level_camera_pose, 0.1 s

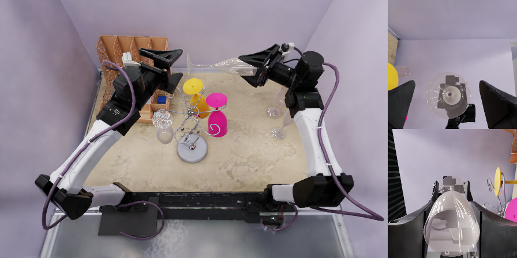R 151 490 506, -81 0 59, -1 100 -1, 51. L -54 487 505, 43 3 90, 6 -100 1, 89. Camera 951, 0 87 49, 100 0 0
R538622377419500559499600499051 L486622376543503590506400501089

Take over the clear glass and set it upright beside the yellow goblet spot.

R551624380421502562504600501011 L485623375554511583530405493089
